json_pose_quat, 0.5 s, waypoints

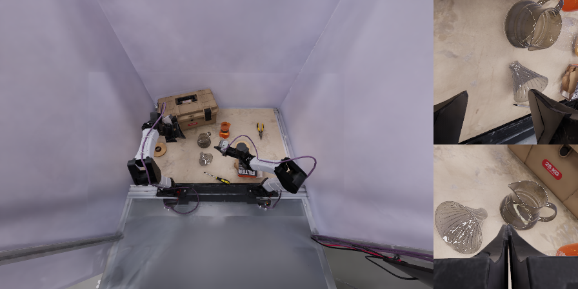R 252 16 168, 40 91 -10, 88 -35 32, 0. L 314 258 179, 41 -44 -80, 8 -86 51, 69. Camera -162 16 961, 48 -1 -88, 0 -100 1
{"right": {"position": [0.252, 0.016, 0.168], "rotation": [0.272, -0.546, -0.503, -0.612], "gripper": 0.000}, "left": {"position": [0.314, 0.258, 0.179], "rotation": [0.252, 0.944, 0.092, 0.192], "gripper": 0.069}}

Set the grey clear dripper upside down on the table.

{"right": {"position": [0.232, 0.031, 0.113], "rotation": [0.312, -0.527, -0.542, -0.576], "gripper": 0.034}, "left": {"position": [0.316, 0.259, 0.180], "rotation": [0.248, 0.944, 0.091, 0.196]}}
